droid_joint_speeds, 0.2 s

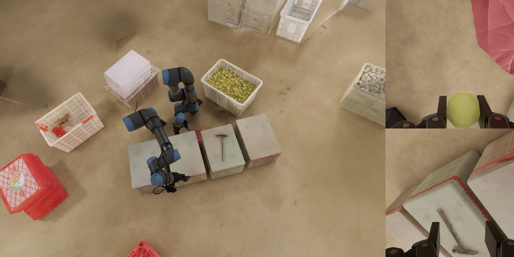R joints -109 -121 -57 -92 127 47, 709 -259 500, 6 60 -80, -78 -46 -41, 43. L joints -128 -104 -155 -11 73 -104, 165 -92 101, -12 -27 -96, 98 -20 -7, 29. Camera 1175 -363 2165, -41 19 -89, 54 84 -7

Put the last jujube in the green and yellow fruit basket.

[0.00, 0.00, 0.00, 0.00, 0.00, 0.00, 0.51, 0.44, 0.99, -0.15, -0.99, 0.21, -0.23, 1.00]
